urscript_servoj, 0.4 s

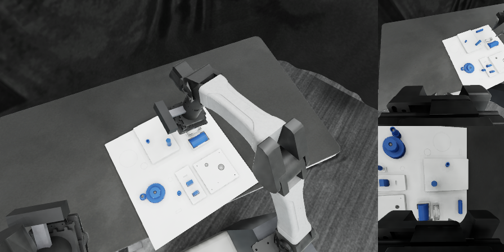R joints 11 127 114 -70 -15 -82, 447 -156 74, 6 28 -96, 99 7 8, 42. L joints 1 62 61 -56 9 13, 239 236 173, 55 -15 -83, -26 -97 0, 30. Camera 147 0 762, 38 -18 -91, -43 -90 0
servoj([0.1970, 2.2208, 1.9855, -1.2147, -0.2614, -1.4325]) # right
rq_move(110) # right
servoj([0.0119, 1.0800, 1.0680, -0.9766, 0.1595, 0.2301]) # left
rq_move(152) # left

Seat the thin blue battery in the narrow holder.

servoj([0.1039, 2.3739, 2.1872, -1.2010, -0.4863, -1.4849]) # right
rq_move(147) # right
rq_move(146) # left
